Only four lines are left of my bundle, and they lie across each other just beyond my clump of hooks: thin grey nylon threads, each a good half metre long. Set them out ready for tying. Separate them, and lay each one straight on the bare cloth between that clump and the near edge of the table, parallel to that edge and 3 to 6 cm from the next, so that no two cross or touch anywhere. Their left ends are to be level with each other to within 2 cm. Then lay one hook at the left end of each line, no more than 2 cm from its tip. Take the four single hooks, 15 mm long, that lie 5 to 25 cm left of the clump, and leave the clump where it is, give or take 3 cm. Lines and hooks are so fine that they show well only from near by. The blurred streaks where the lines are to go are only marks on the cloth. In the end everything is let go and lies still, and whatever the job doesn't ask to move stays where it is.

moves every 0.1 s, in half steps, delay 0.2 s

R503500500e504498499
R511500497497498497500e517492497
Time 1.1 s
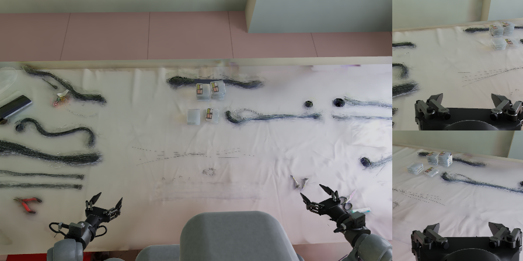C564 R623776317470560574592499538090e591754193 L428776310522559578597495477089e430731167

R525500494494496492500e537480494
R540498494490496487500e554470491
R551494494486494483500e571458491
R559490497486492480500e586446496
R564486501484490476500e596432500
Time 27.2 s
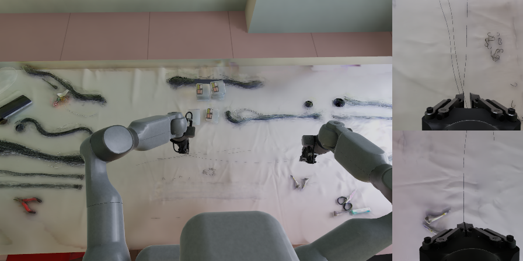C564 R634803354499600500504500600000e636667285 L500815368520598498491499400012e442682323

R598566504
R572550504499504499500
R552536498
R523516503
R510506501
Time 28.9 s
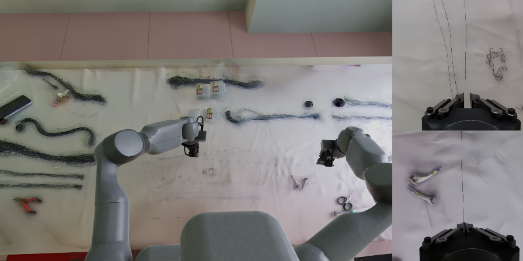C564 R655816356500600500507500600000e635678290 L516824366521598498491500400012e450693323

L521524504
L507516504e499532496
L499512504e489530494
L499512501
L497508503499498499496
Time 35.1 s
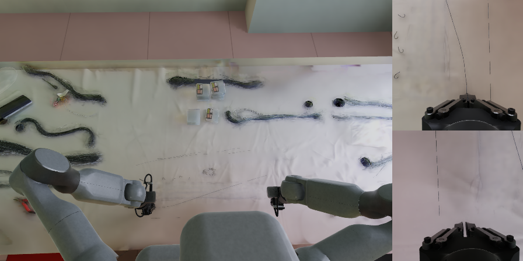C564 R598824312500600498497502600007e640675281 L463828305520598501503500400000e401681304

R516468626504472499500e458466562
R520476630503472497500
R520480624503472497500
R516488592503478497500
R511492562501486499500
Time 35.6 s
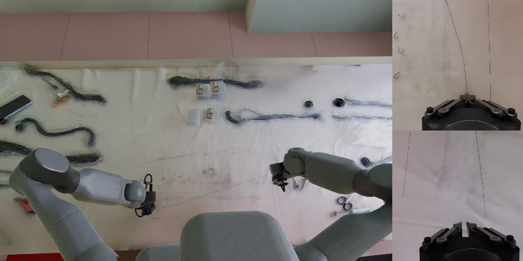C564 R600817340500600499475501597011e633669290 L463828305520598501503500400000e401681304

R506498525
R506498511
hold
hold
hold
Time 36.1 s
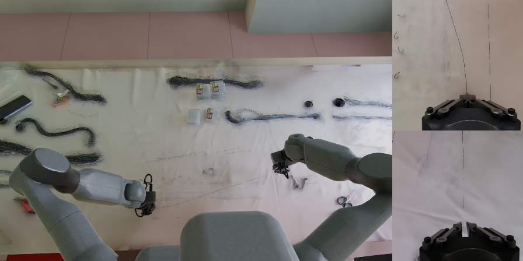C564 R602816347500600499469501595011e629669296 L463828305520598501503500400000e401681304

R493508499
R486514497501502499500
R470530490501504499500
R452544483500504500500
R453550479
R459548482497502500500
R476534487
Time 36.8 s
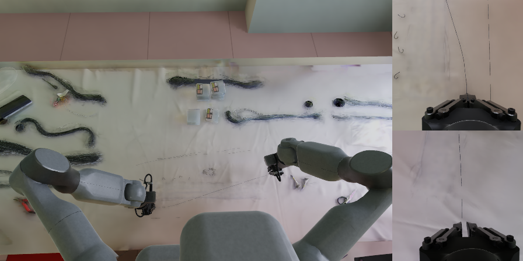C564 R594824345501600500472500596011e626673300 L463828305520598501503500400000e401681304

R487522496
R499512501
R500506503
R500504503
hold
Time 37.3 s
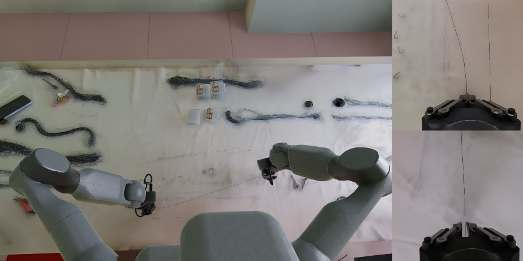C564 R592829344501600499473501596011e623676303 L463828305520598501503500400000e401681304

R499502501
R499502501
hold
hold
hold
hold
R500502500
hold
hold
R500502500
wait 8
R501504499
R501506499
R501506499
R501506496
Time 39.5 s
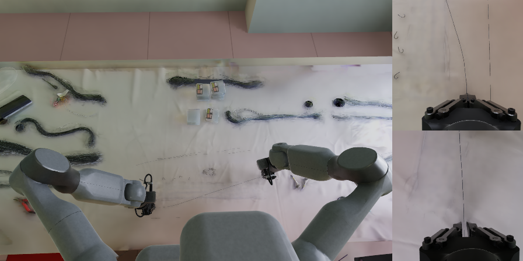C564 R591829344501600500473500596012e623677304 L463828305520598501503500400000e401681304

R503506494500500500496
R503508494
R501508493500500500489
R503506494500500500492
R503504494
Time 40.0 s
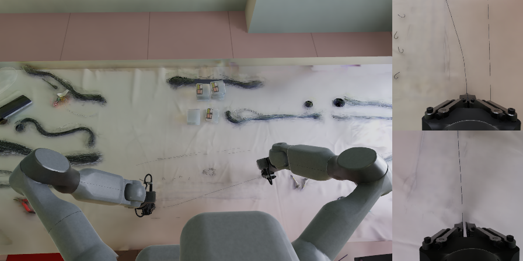C564 R591830345501600500473500596002e623677304 L463828305520598501503500400000e401681304

R503504494
R504490493
R506476492
R510454490
R514440489
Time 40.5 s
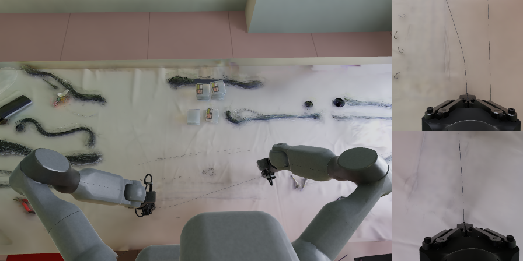C564 R592828344501600500473500596000e624675302 L463828305520598501503500400000e401681304

R513450490
R513468493
R511486494
R508496497
R510500499
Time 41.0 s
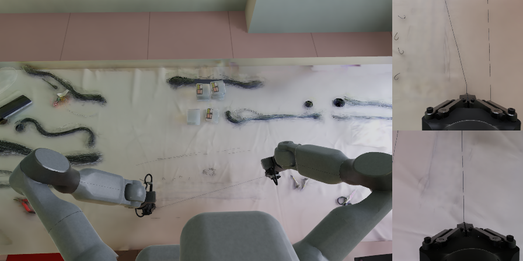C564 R593818342500600500473500596000e628670297 L464828305521598501503500400000e401681304

R510500499
R510500499
R510500499
R508500500
R506500500
R506500500
R508502489500504497500
R510502476500508497500
R511506449500514500500
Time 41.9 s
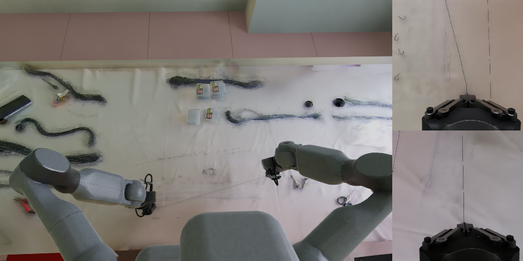C564 R593818340501600500473500596000e630670295 L464828305521598501503500400000e401681304

R514508429500520500500
R513510411499524501500
R511510407499526501500
R508518415499522501500
R506524426499516501500
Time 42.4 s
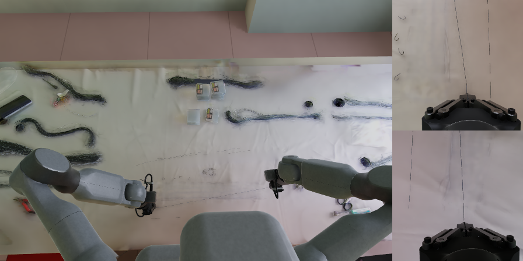C564 R597820324502600500490500600000e636671287 L464828305521598501503500400000e401681304

R504528445499508501500
R504532453
R504526470
R503518477
R503510489e493494513
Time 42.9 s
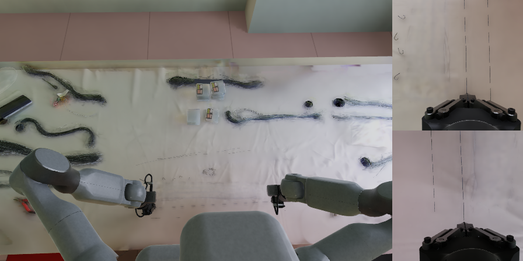C564 R598826311501600500497500600000e641675280 L464828305521598501503500400000e401681304

R503504494e493492513
hold
hold
hold
hold
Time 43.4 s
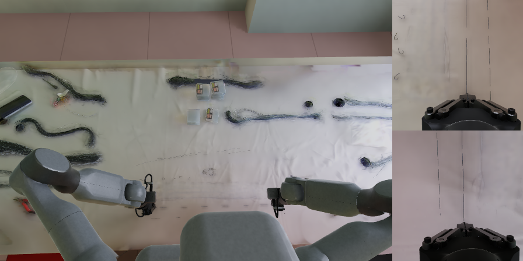C564 R598827310501600499497501600000e640675281 L464828305521598501503500400000e401681304

R503502500500500500514 L500500500500500500514
R503502500501500499513 L500500500500500500513
R500488503501500499510 L501488504500500500509
R492472506 L507472510e508470503
R486460537e487466513 L517458534e518454510
R480454565e475462531 L526452557500504497500
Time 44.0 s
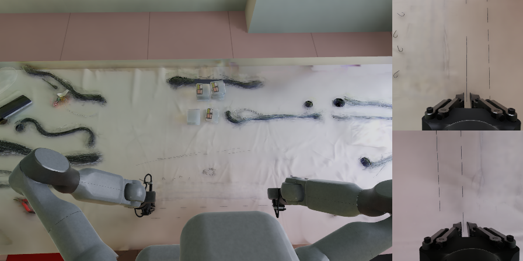C564 R599825310503600499497501600012e639673283 L462826305519598500503500400012e403679305

R473466609501496501500 L541462595501506496500
R466482636 L551474624
R464490647503494500500 L557482638504504499500
R461494641503492500500 L555484640504506499500e572498541
R459496643503494500500 L557486638503506497500
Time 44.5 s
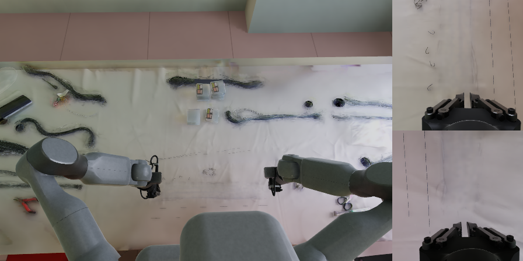C564 R594818335501600499497501600012e630669294 L471819327520598498500498400012e412672310

R459496643 L554486638
R459496637501494499500 L553486634504502499500
R459496632503494500500 L551486630504504499500
R466498599 L541490598
R475500568 L527492569e521530510
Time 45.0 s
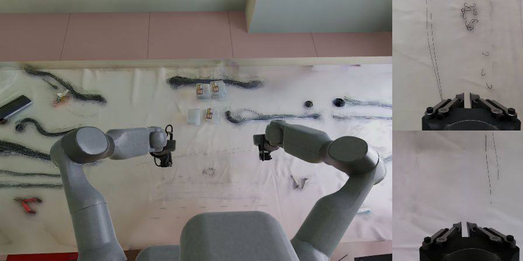C564 R585817369501600500493500600012e614673311 L483816358520598497495498400012e428675318

R483502528 L514496531e501522501
R489502509 L511498511
R492502497 L506498503
R493502499 L507498501
R493502499 L507498501
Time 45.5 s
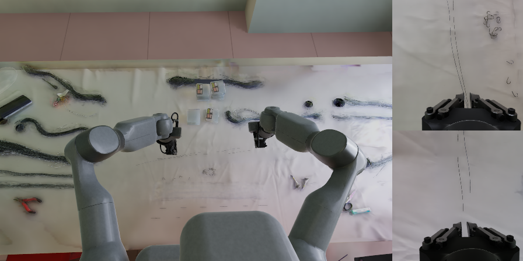C564 R583817378502600501493499600012e606676316 L486815367520598498495499400012e433679321

R494502500 L504498501
R494500500
hold
hold
hold
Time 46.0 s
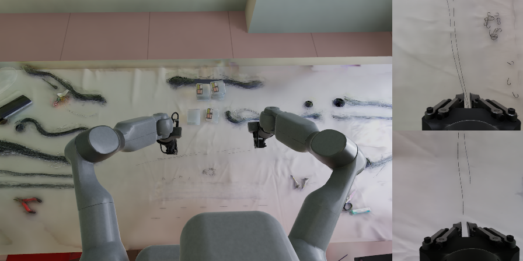C564 R582817378501600501492499600012e605677317 L487815367520598498495499400012e433679321

R494506500500498500500
R490514499
R480530497497498500500
R472542497
R469544497500496500500
R475544497
R487530499
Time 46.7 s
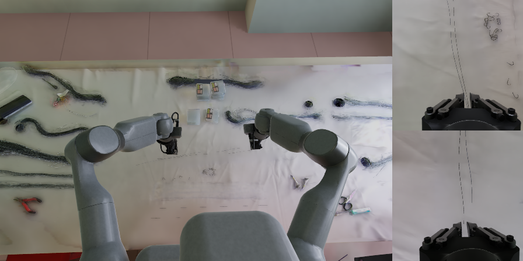C564 R577824377501600500491500600012e603681318 L487815367520598498495499400012e433679321

R496520499
R499512501
R499512501
R499510501499500501496
R501506501
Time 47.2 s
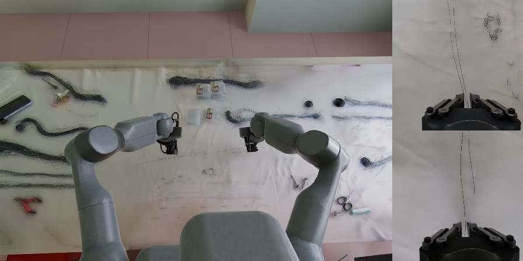C564 R575829377501600500490500600012e600685320 L487815367520598498495499400012e433679321

R501504501500500500489
R501506499500500500491
hold
R501502501
R504486493
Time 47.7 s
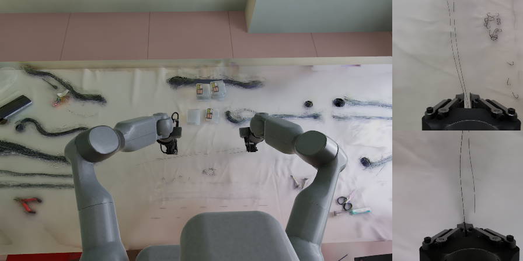C564 R575830377500600499490501599000e600685319 L487815367520598498495499400012e433679321

R508472486501504499500
R520438472501508499500
R525414460500510500500
R530396456501514501500
R531390452501514501500e576424435
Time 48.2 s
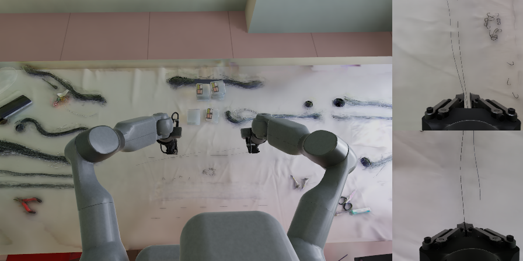C564 R578820371501600499494501600000e607677315 L487815367520598498495499400012e433679321

R547404453501512501500
R561422462501510501500
R593456472500508500500
R616482480
R627510486
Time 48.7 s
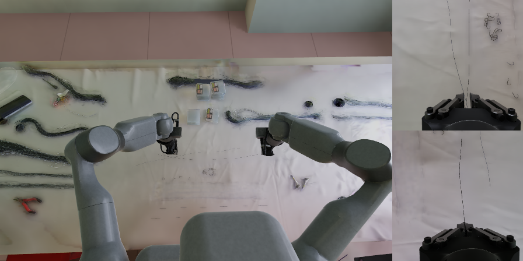C564 R590799361500600499503501600000e622664301 L487815367520598498495499400012e433679321

R627524491
R617542498
R607556503
R599562503499506499500
R595562504
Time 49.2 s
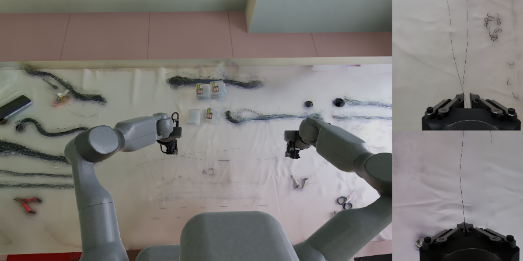C564 R618806361500600500503500600000e630667294 L487815367520598498495499400012e433679321

R571548503
R548532503
R518514504
R508504503e504510496
Re506506494
